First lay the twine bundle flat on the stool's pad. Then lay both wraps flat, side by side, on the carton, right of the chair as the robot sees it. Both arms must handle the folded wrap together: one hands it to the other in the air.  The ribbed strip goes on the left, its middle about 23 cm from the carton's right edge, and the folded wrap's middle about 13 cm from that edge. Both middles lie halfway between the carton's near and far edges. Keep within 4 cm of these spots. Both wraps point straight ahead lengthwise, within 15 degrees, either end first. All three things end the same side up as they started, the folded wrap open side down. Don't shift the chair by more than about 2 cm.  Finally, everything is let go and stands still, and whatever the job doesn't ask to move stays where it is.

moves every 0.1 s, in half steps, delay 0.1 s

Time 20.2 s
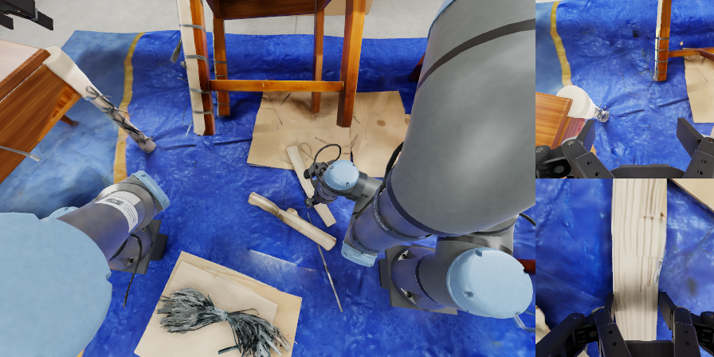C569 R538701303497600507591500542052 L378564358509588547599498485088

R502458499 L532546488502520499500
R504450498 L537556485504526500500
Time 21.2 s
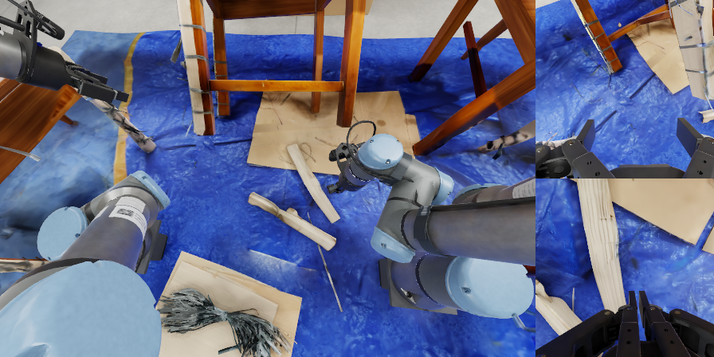C569 R557675307498600507595500530000 L403602347539583539573498432088

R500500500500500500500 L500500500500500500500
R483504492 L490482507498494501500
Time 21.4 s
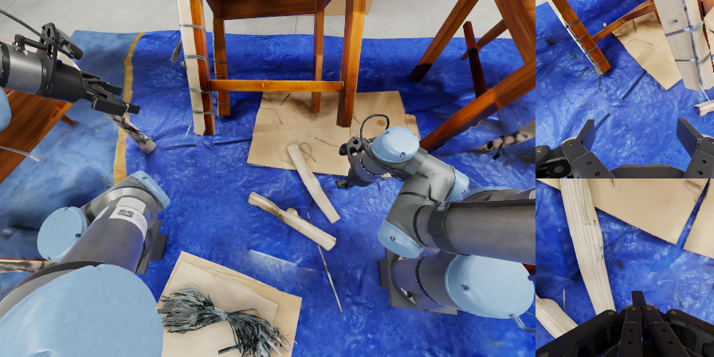C569 R554678305498600506595500533000 L401598348536584541577498436088

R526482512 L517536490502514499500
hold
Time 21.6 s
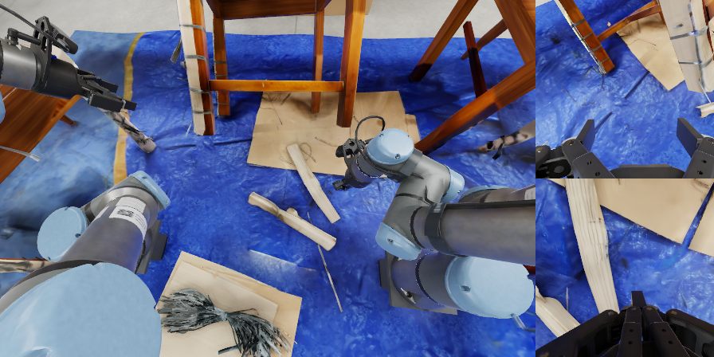C569 R557675307498600507595500530000 L403602347539584539573498431088

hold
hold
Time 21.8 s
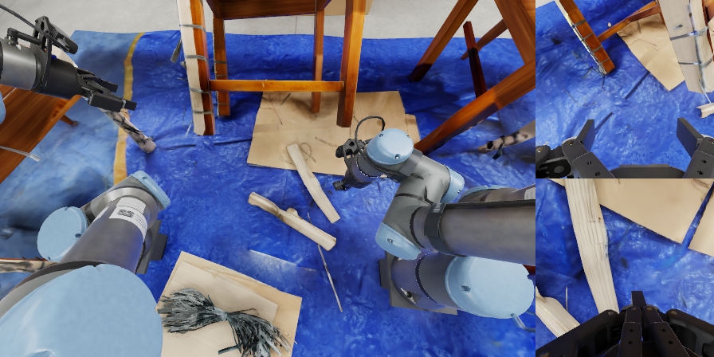C569 R557675307498600507595500530000 L403602347539583539573498432088

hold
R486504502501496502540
